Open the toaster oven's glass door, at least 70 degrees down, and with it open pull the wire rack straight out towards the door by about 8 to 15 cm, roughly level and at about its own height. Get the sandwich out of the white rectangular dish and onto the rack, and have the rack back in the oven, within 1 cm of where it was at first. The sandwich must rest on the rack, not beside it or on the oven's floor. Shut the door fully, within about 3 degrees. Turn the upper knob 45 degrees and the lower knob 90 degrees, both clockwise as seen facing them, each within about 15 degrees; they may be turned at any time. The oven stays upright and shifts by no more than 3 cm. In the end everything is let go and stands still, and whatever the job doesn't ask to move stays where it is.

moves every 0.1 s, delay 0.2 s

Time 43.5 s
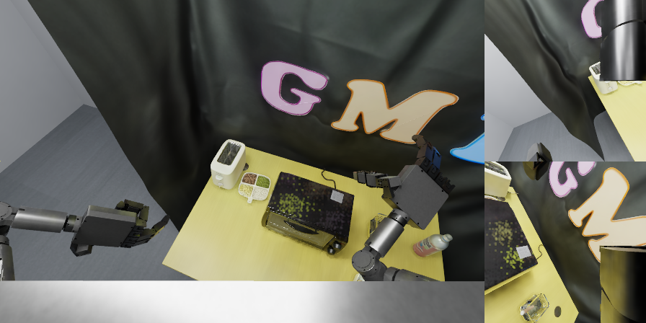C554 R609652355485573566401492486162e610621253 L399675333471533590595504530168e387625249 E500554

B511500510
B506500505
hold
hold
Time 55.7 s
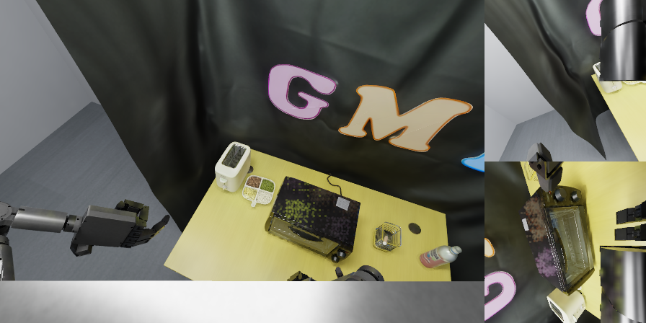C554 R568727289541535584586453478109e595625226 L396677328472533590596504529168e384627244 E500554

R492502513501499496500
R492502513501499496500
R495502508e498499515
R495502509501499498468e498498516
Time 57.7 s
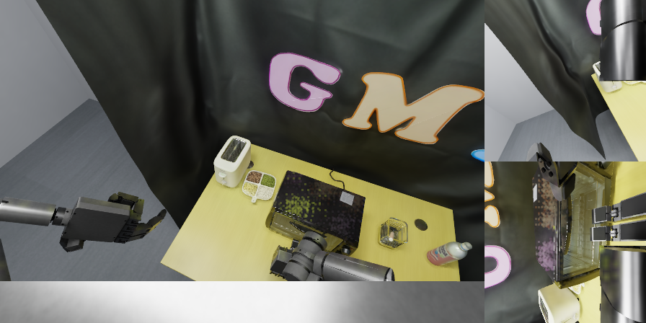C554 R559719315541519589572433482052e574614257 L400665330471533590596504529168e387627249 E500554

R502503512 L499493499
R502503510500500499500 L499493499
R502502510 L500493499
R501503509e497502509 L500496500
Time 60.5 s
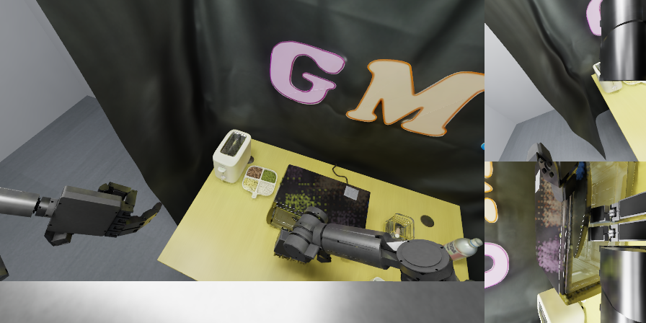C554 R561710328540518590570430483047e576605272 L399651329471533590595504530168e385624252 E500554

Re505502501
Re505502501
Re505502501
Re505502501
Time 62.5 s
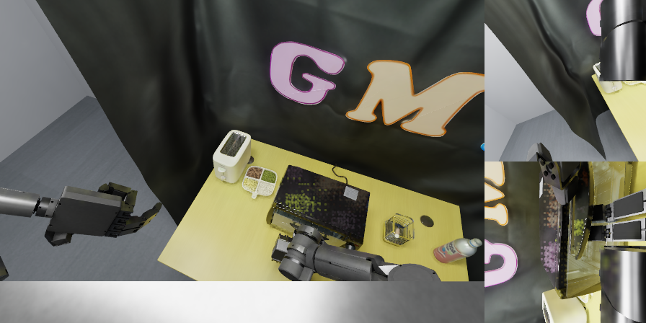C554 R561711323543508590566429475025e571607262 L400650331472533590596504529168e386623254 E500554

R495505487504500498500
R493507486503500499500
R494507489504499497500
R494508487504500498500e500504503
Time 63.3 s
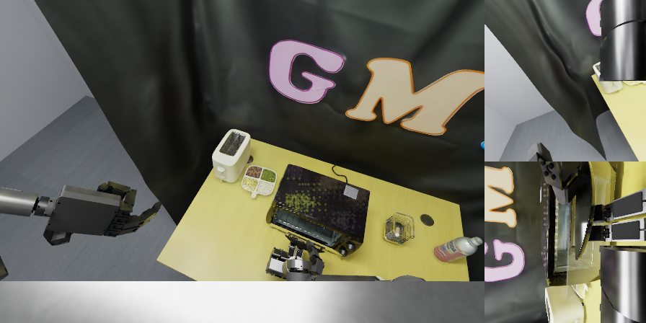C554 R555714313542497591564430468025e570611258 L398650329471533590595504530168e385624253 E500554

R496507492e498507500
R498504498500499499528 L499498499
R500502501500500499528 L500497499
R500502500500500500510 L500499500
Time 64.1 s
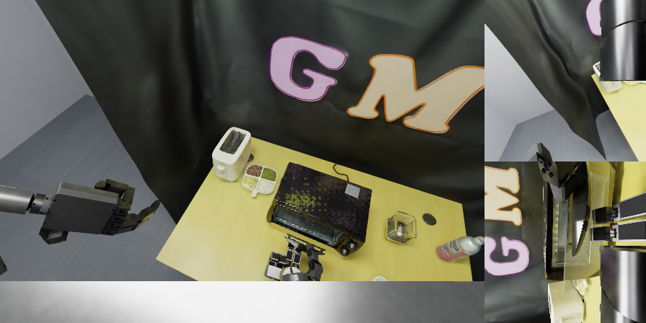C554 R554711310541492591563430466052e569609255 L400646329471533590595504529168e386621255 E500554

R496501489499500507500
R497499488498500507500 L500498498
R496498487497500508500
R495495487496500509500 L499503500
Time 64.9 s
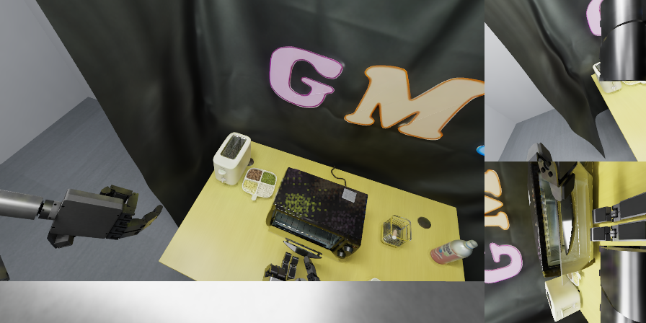C554 R552723300541505591574439470053e580615255 L400654329471534590596504529168e387625251 E500554

R501486502494500503500 L499502499
R500486501495501503500
R500486502495501503500
R500489502495500503500
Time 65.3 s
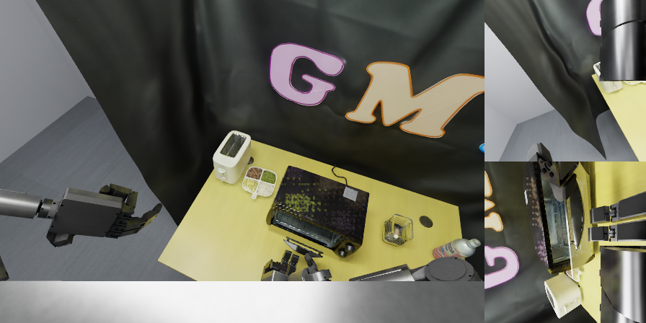C554 R551713302541515590578443474047e595613268 L400652331471533590596504529168e386623253 E500554

R502489502495500503500
R503488503494500503500
R503487504493500503500
R502486504493501503500
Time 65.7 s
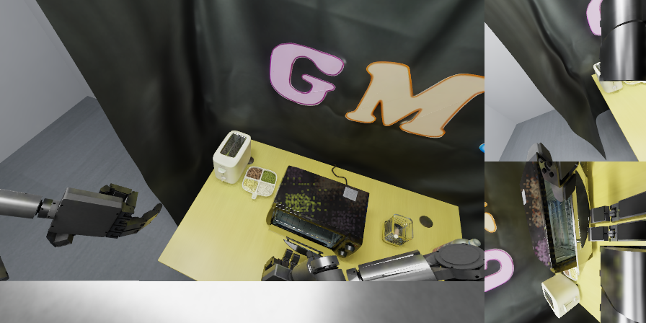C554 R551708302540524588580444479047e600610273 L400652331471533590596504529168e386623253 E500554

R502487504494501503500
R501493504498500502500
R501498502e503502498
hold
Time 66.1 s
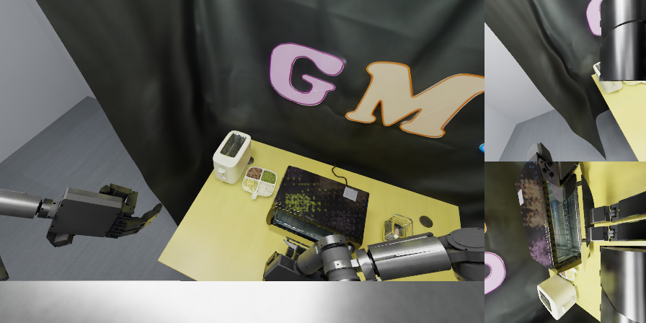C554 R552702303539534586583446484047e605606278 L400652331471533590596504529168e386623253 E500554

hold
hold
hold
R504498505497500501494
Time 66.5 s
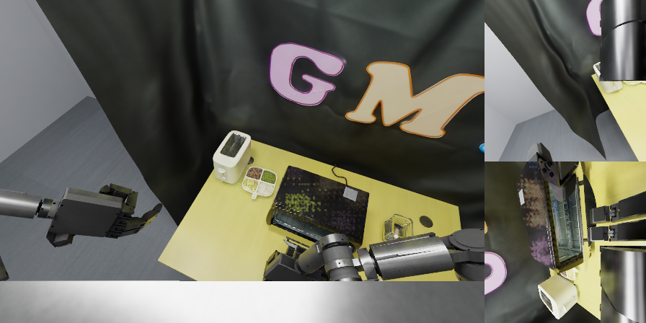C554 R552702303539534586583446483047e606606278 L400652331471533590596504529168e386623253 E500554

R508496509493500503494
R509495512493500503500
R510495511494501503500
R510496510494501503500
R510497511494501503500
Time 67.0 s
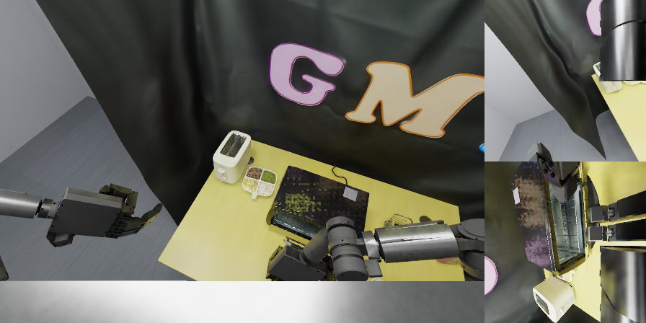C554 R555700306537543582585448489042e609603282 L400652331471533590596504529168e386623253 E500554

R510498511494501502500
R511499511494500502500
R511499511495500503500
R511498510495501503500
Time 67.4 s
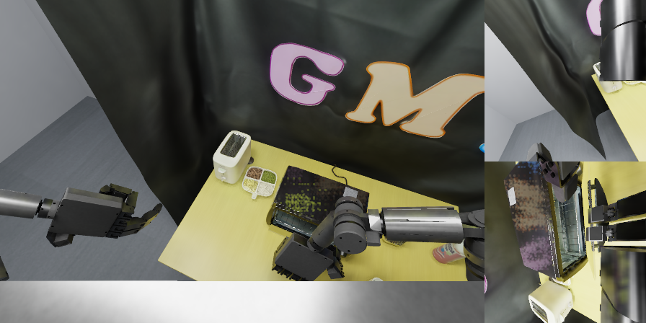C554 R559699310535552578587451494042e611599284 L400652331471533590596504529168e386623253 E500554

R511499509494501502500
R510499510494501502493
R509499510495501502493e494502500
R510499510495501502500e491502500
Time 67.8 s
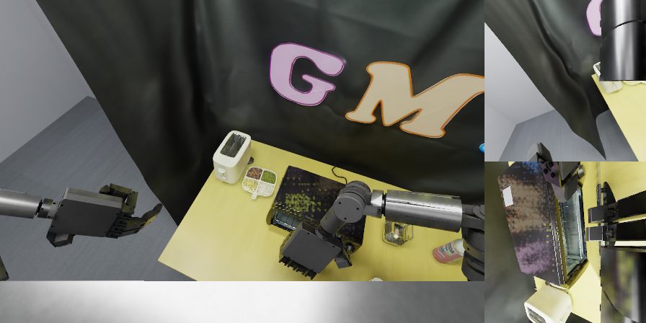C554 R564699314533560573589454498040e611598286 L400652331471533590596504529168e386623253 E500554

R510499509494501503500
R510498510494500503500
R509499509495500502500
R507504508495501502500
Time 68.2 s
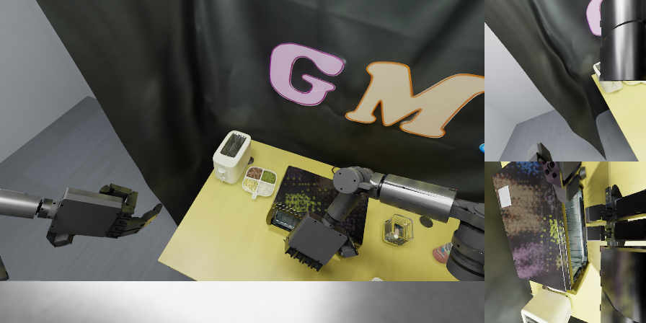C554 R568698318530567568590457502036e607597287 L400652331471533590596504529168e386624253 E500554

R507508508496501502500
R506511508496501501500e484517504 L500502501
R507511508496500501500
R507509509497500501500 L500498500
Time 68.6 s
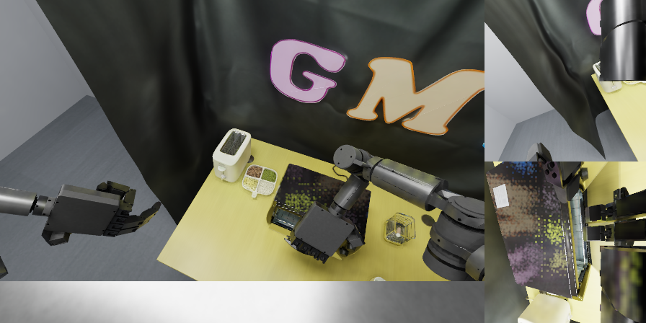C554 R570697321528572563592461505036e596596289 L398650328470533590595504530168e385625254 E500554

R502512505497500501500 L500495500
R500516502e499526500 L500493500
R500517500e500526499 L499493499
R499516500e501524498 L499493499
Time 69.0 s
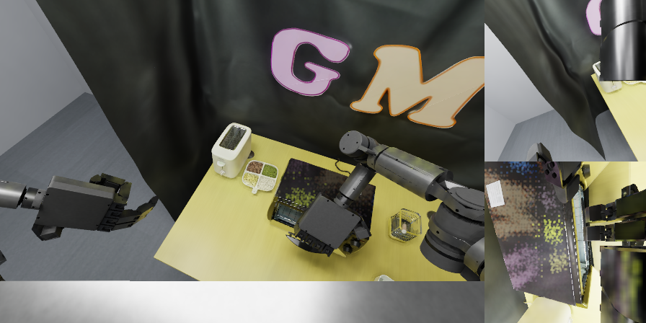C553 R570692327527574562592462505036e592594294 L397643333471533590596503529168e382624263 E500554

R496510500 L500492499
R496508495 L500491498
R495508491 L499491498
R496510489 L499494499
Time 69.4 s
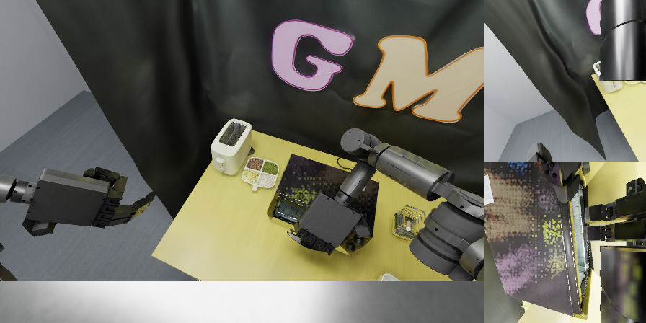C554 R569691326528574560592462504036e592595292 L396637336473533590596504528168e381622270 E500554

R497510489e524515492 L500496500
R497510489500500500514 L500498500
R495509489500500500514
R496510489500500500505
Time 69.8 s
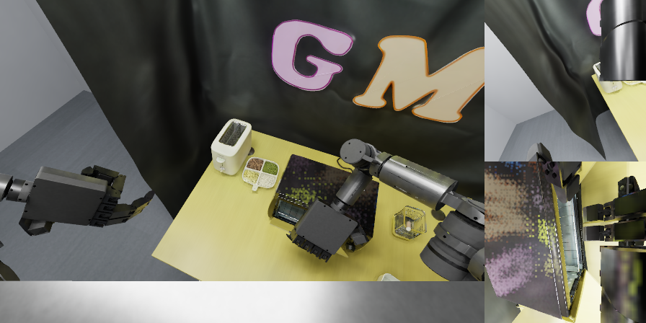C554 R567694322528575560592462504040e598599290 L396635336473533590596504528168e381622271 E500554

R496510489
R496509488
R497506492
R498507493
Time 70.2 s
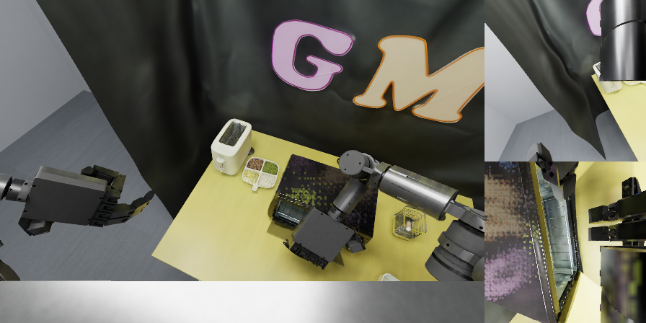C554 R565698318528574560592462503050e600603287 L396635336473533590596504528168e381622272 E500554

R497510492
R497512490
R496512490
R496511490
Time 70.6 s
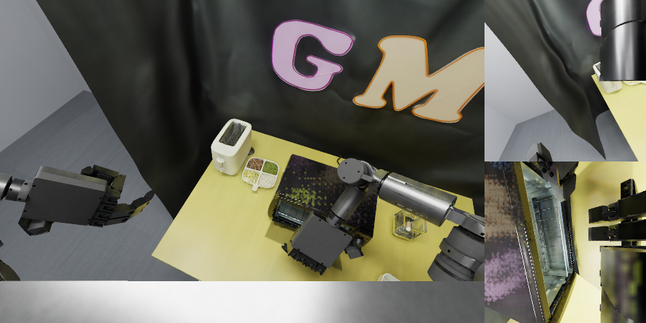C554 R564701315528574560592462503050e601605285 L396635336473533590596504528168e381621272 E500554

R498507494
R498508494
R497512494
R497513492
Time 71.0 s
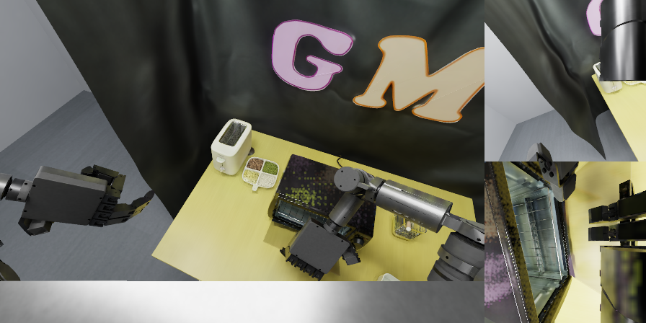C554 R562705312529574560592462503050e599607283 L396635336473533590596504528168e381621272 E500554

R497512492
R497512493
R498509495
R498508496
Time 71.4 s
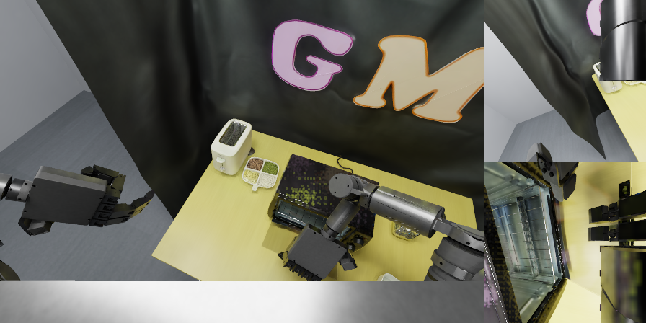C554 R561710309528574561592462504050e596608282 L396635336473533590596504528168e381621272 E500554

R498509496
R499510496
R499509496
R498508496
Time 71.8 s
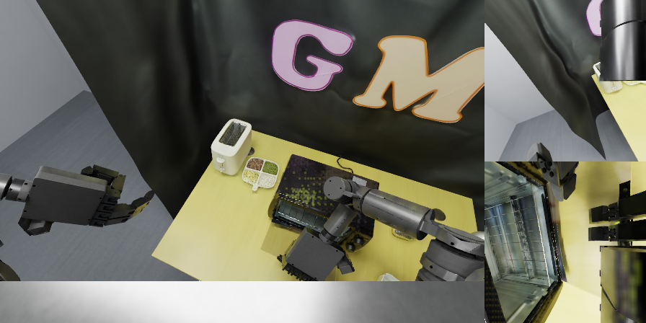C554 R560713308528574561592462504050e590608281 L396635336473533590596504528168e381622272 E500554

R499508497
R499506497
R499505498
R499505498
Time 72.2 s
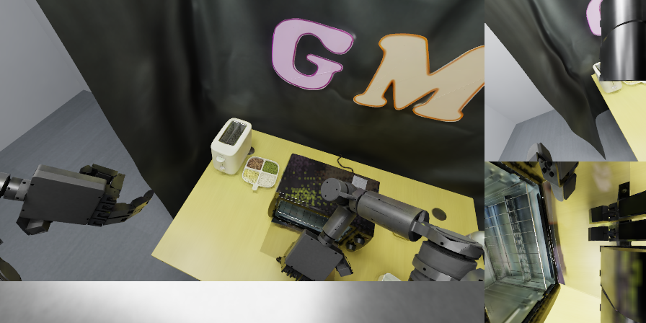C554 R562712303528574561592462505050e588604277 L398631329471533590596504529168e383618266 E500554

R499505498
R499505498
R499505498
R500505498
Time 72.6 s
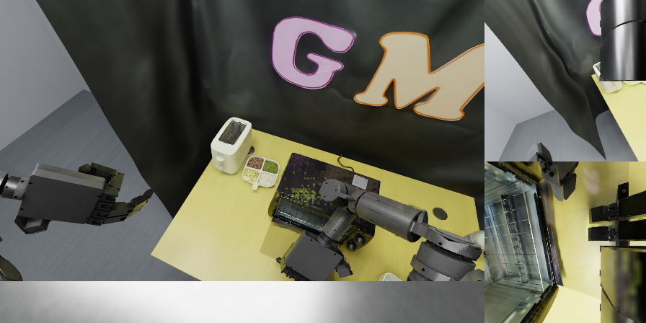C554 R561712302528574561592462505050e588604277 L398629329471533590596504529168e383617267 E500554

R500504499
R500503499
R500504499
R499504499
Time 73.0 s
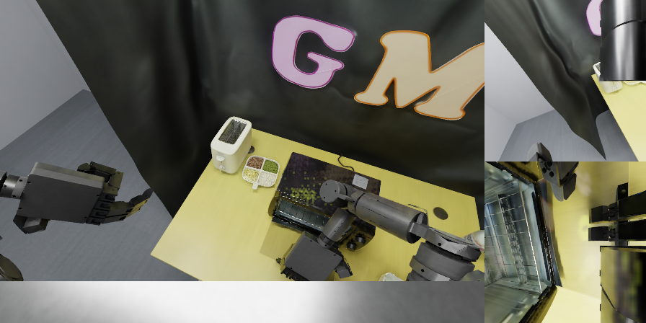C554 R566712301527574561592462505050e592604276 L403628328471533590596504529168e388616267 E500554

R499504499
R499503499e496504496
R500503499
R500503498
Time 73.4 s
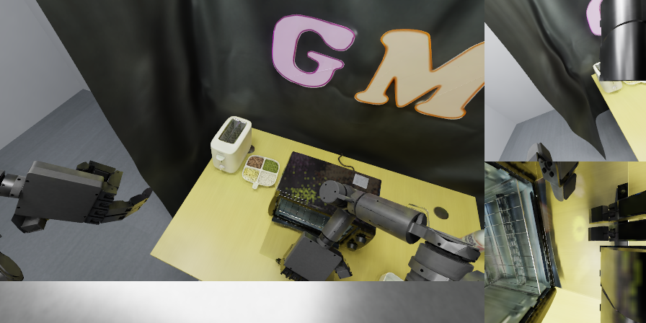C554 R566712301528574561592462505050e592604276 L403627328471533590596504529168e388616267 E500554

R499503498
R499504499
R499504499
R499503498e493499499
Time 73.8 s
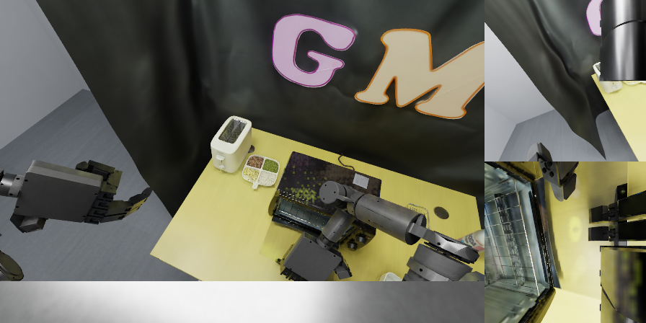C554 R566713301527574561592462505050e591604275 L403626328471533590596504529168e388616268 E500554

R500502499e493499499
hold
hold
hold
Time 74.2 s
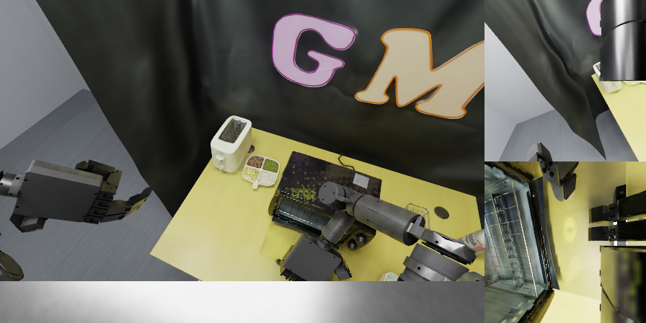C554 R566713300528574561592462505050e590604275 L403626328471533590596504529168e388615268 E500554

hold
hold
hold
hold
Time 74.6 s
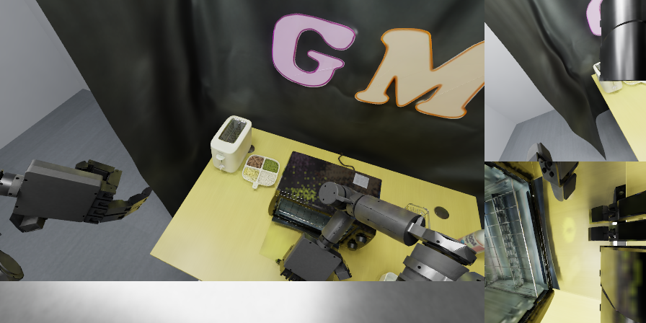C554 R566713300527574561592462505050e590604275 L403626328471533590596504529168e388615268 E500554

hold
hold
hold
hold
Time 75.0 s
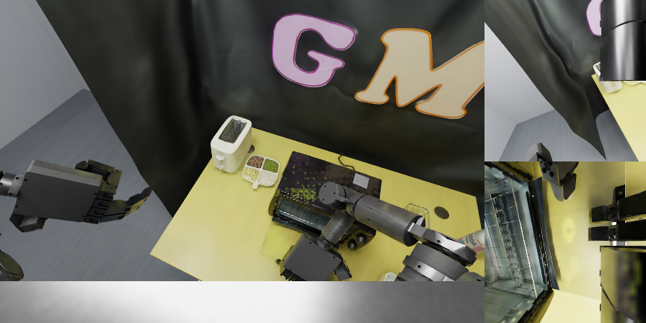C554 R566713300527574561592462505050e590605275 L403626328471533590596504529168e388615268 E500554

hold
R501496503
R502491507
R503489509501499499500
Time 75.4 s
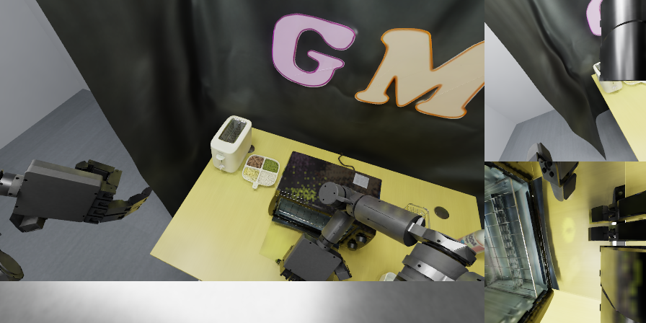C554 R566713300527575561592462505050e591605275 L403626328471533590596504529168e388615268 E500554

R504489509e530513494
R503488508e534516494
R505497510503499499492
R502500514504499497492
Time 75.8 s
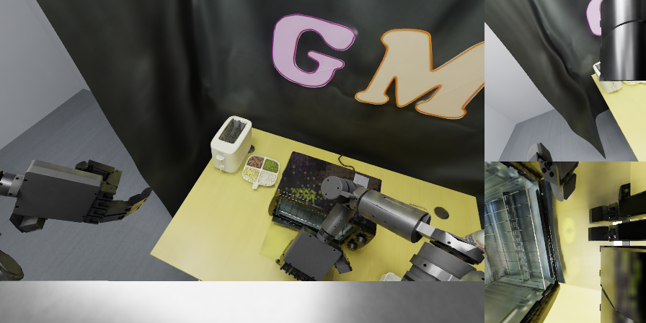C554 R566708304528574561592461505050e594605276 L403626328471533590595504529168e388615268 E500554

R501501515504498497500e474485509
R500500515504499497500
R504501516503499496500e482496503
R501501515503498497500e487505502
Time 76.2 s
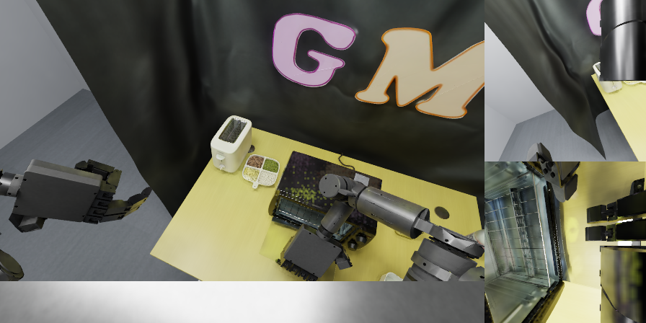C554 R567708308529571565591458505043e593603278 L403625328471533590596504529168e388615269 E500554

R498502514503499497500 Le500505507
R499501509
R499503510502499499495
R501504512503499498495 L500497499
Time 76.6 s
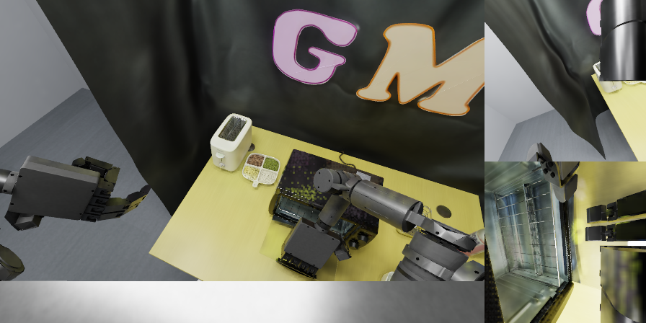C554 R565707315532566568588454504043e586602279 L400625330472533590596504528168e385616273 E500554

R502505514503499498500 L500497500
R502504514502499498500 L500497500
R502505514503499498500 L500498500
R501505513503499498500 L500497500
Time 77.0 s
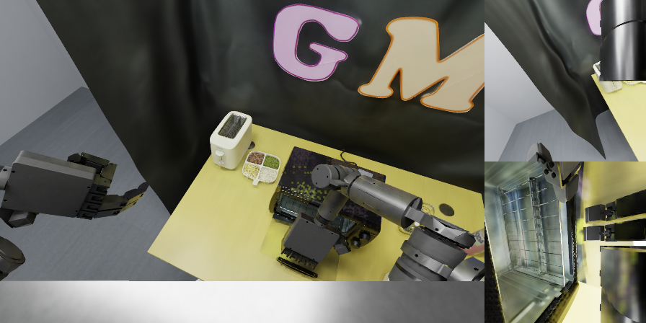C554 R564703319531563571587451505039e584599281 L398620327470533590595504530168e384613273 E500554

R500502508e497508500 L500495499
R500502504 L500496500
L499496499
L500496499
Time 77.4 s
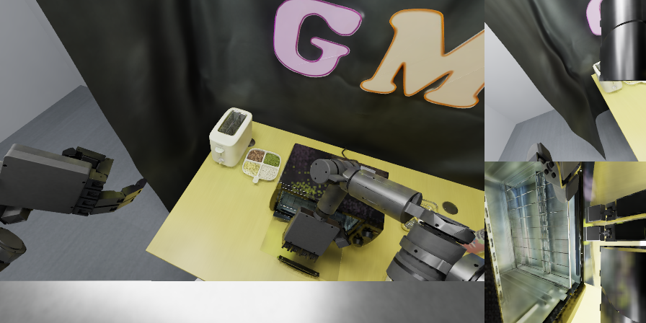C554 R565697325531560574586449505039e584596283 L399614327470533590595504530168e386608277 E500554

L500497500
hold
hold
hold
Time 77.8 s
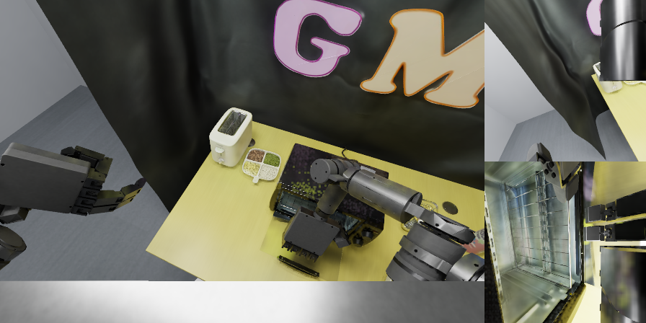C554 R565697325531560574586449505039e584596283 L399613327470533590595504530168e386608277 E500554

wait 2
R501503504 L500506500500500500494
R503504507 L500512500500500500494
R504506508501500499500 L500516500
R503505507 L500515500e485516491
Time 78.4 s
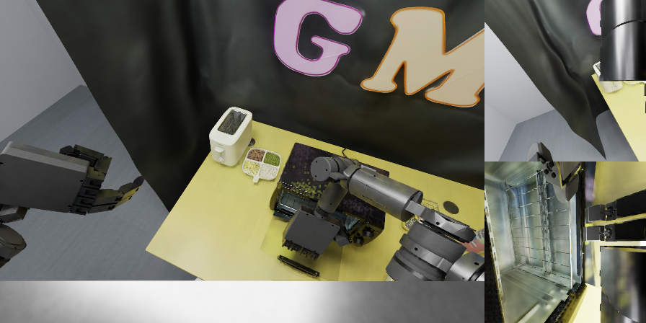C554 R566697326533560573586449503039e584595284 L400613332472533590596504528164e385608282 E500554

R503504506e502509503 L500514499e481515488
R502504507e503512503 L499515499
R501503505 L500513500
R500503504 L500511500
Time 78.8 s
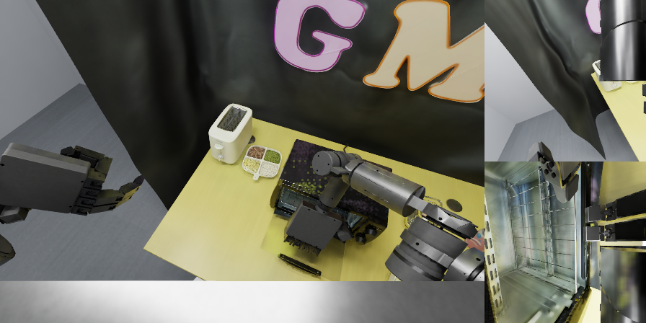C554 R571692332533559574585448503039e588592287 L403612333472532590596503529163e384607281 E500554

R501504505 L500511500e485510491
R501502503e499504501 L500507499e483506489
R500502502 L499508499
R501501502 L500507500
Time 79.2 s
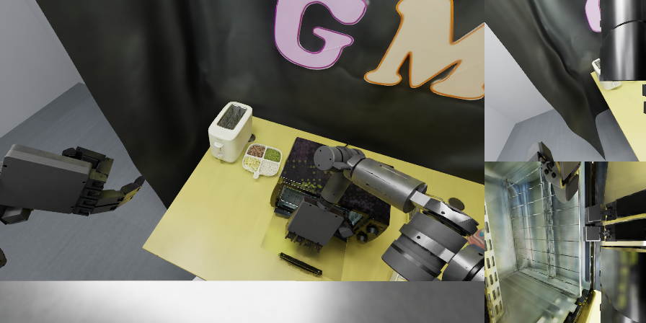C554 R563694333533559574585448503039e578595288 L394617333472532590596503529163e372612278 E500554

R501501502 L500508500
R500501502 L500507500e493502489
R500501502 L500506499e492502490
L499506499
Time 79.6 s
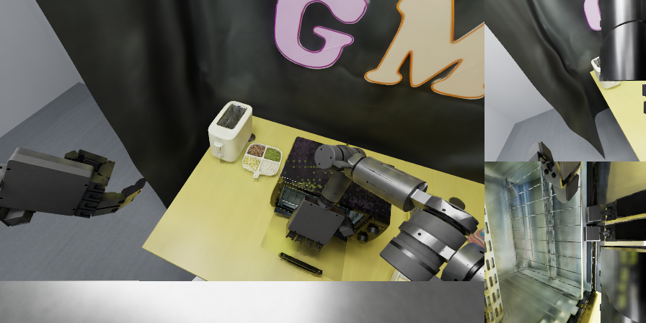C554 R564693333533559574585448503039e578594288 L394619333472532590596503529163e370613276 E500554

R499501501 L500505500
L500505499
R499501501 L500505499
R500501501 L500504500
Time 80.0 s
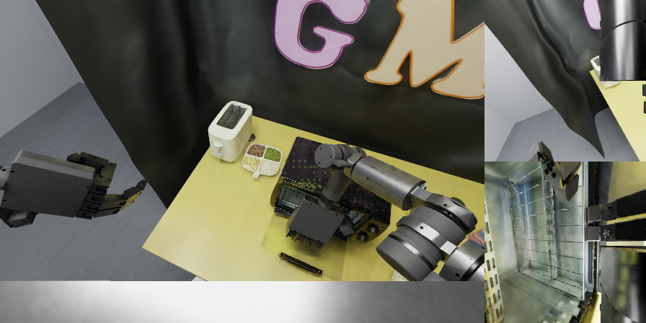C554 R564693334533559574585448503039e577594289 L394621333472533590596504529163e368614273 E500554

L500504500
R500501501 L500503500
L500503500
L500502500
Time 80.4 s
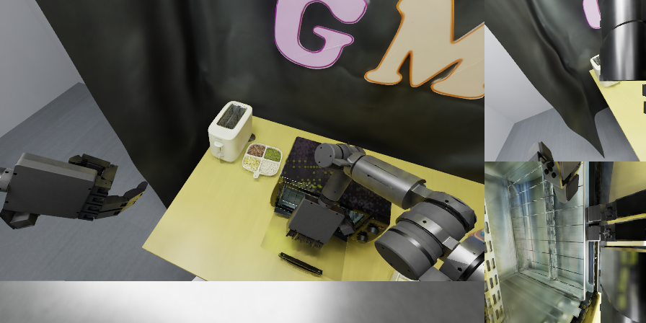C554 R564693334533559574585448503039e577593289 L394622333472533590596504528163e368614272 E500554

R500501501e502504500
R500501502e503503501
R500501503
R501501502
